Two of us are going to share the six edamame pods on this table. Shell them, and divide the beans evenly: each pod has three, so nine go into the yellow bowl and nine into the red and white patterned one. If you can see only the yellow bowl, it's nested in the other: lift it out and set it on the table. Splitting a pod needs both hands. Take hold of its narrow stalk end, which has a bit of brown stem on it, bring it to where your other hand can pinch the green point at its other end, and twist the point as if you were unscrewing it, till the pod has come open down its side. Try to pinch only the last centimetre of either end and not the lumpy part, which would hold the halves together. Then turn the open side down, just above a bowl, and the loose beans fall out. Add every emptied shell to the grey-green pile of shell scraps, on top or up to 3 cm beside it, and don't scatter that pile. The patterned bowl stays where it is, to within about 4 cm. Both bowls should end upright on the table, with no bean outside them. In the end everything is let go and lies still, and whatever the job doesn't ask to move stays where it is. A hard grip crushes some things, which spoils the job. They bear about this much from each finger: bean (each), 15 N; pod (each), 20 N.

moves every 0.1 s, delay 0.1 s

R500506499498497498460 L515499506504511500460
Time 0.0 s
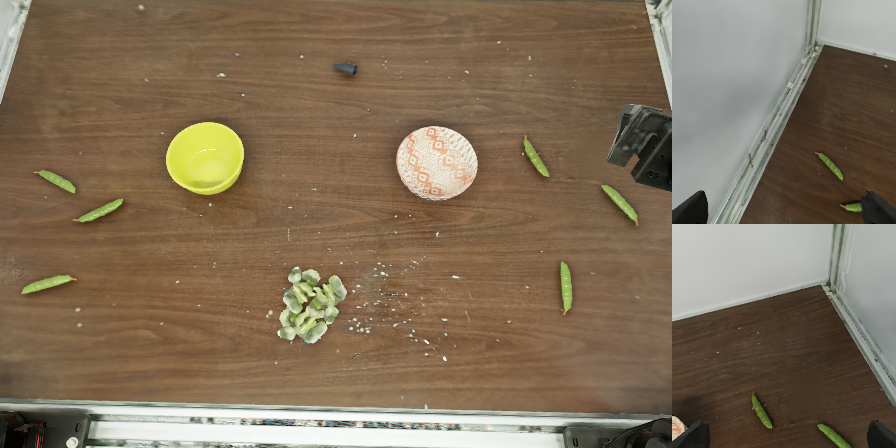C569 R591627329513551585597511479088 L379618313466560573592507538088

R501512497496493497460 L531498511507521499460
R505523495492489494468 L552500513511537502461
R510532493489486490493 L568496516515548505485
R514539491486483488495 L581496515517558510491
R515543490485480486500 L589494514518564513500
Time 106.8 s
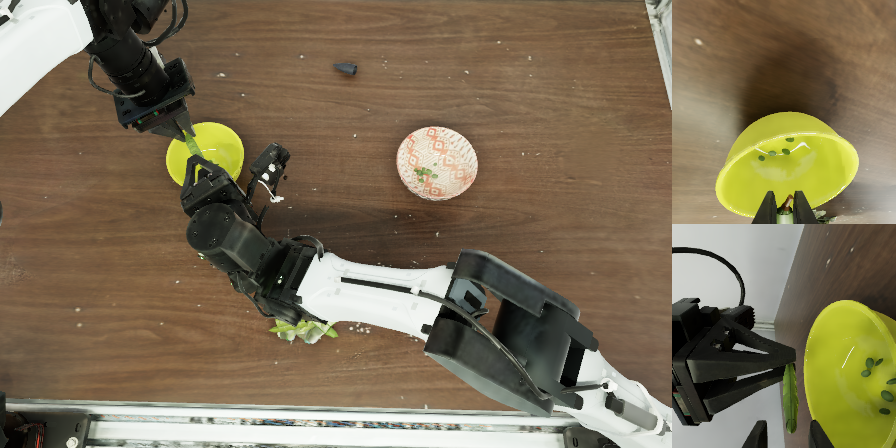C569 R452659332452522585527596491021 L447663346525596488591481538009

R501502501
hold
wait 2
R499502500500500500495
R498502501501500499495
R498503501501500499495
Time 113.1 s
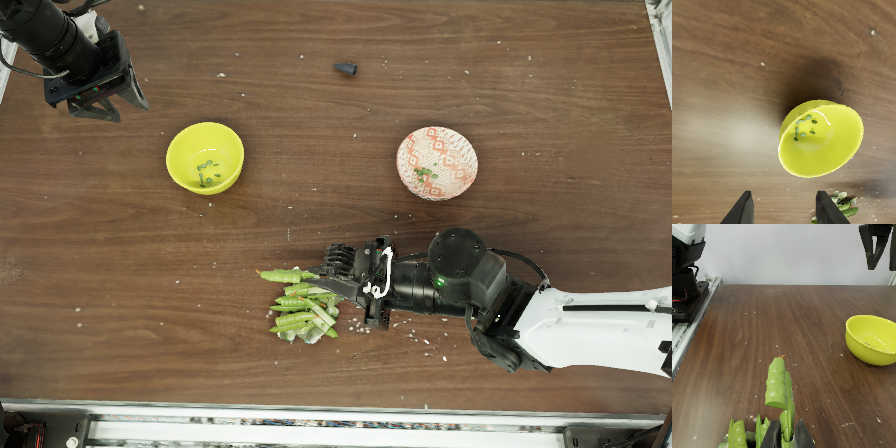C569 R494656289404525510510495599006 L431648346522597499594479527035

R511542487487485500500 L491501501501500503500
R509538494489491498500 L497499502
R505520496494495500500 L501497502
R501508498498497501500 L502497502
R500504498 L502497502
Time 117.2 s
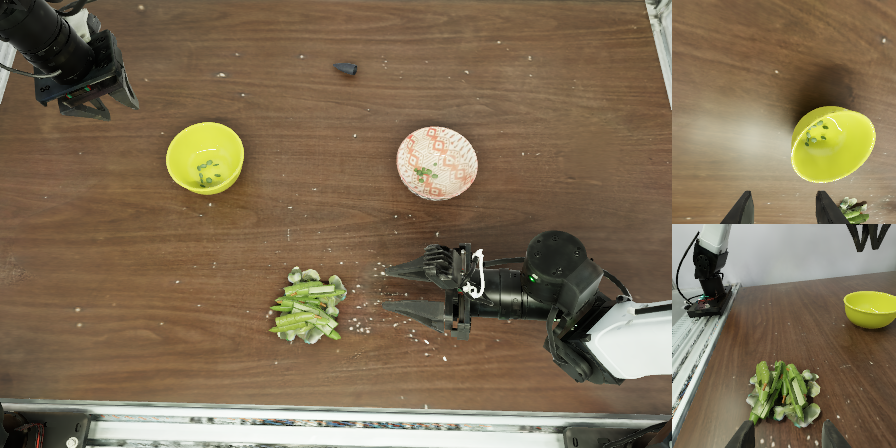C569 R515656288403521510511505599036 L429648346520598500595481526035

hold
hold
hold
hold
hold
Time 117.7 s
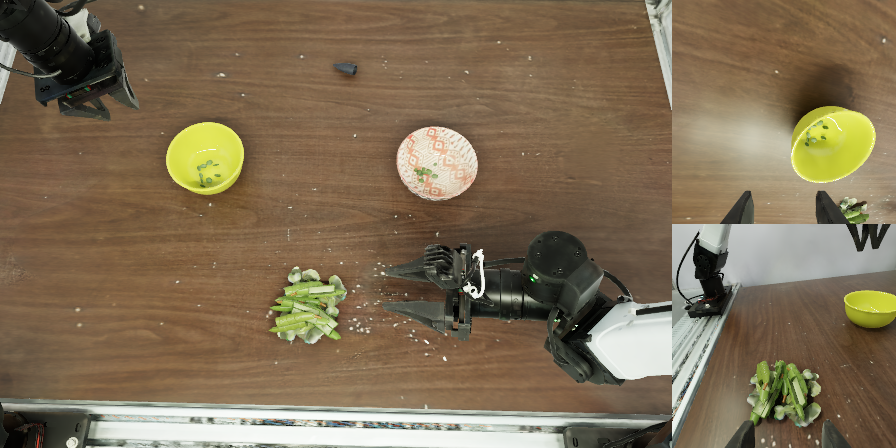C569 R515656288403522510511506599036 L429648346520598500595481526035

hold
hold
hold
hold
hold
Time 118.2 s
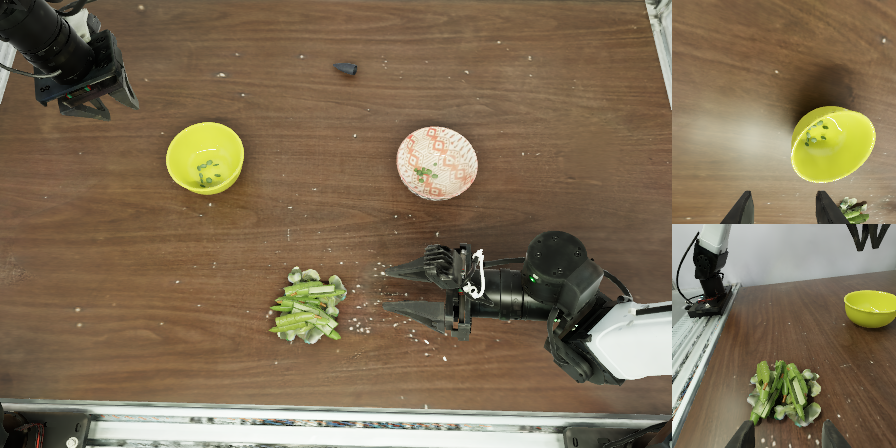C569 R515656288403522510511506599036 L429648346520598500595481526035

hold
hold
hold
hold
hold
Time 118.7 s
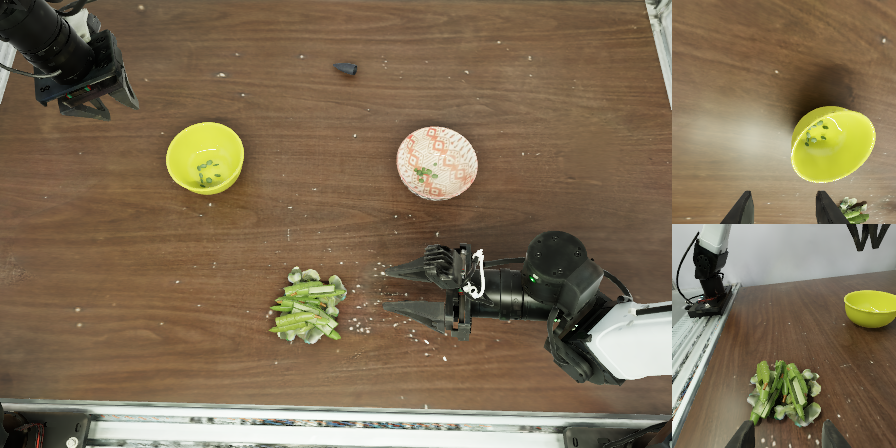C569 R515656288403522510511506599036 L429648346520598500595481526035

done
